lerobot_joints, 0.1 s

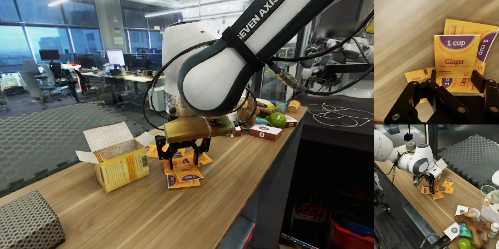R joints 6 32 0 -104 -10 142 49, 679 59 11, 12 -8 -99, 58 81 1, 62. Camera 383 391 313, 59 -71 -38, -78 -63 -3
{"j1.pos": 6.0, "j2.pos": 31.9, "j3.pos": 0.0, "j4.pos": -104.1, "j5.pos": -10.4, "j6.pos": 142.0, "j7.pos": 48.6, "grip.pos": 74}

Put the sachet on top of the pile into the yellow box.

{"j1.pos": 6.2, "j2.pos": 30.6, "j3.pos": -0.2, "j4.pos": -105.5, "j5.pos": -10.8, "j6.pos": 142.1, "j7.pos": 48.7, "grip.pos": 26}
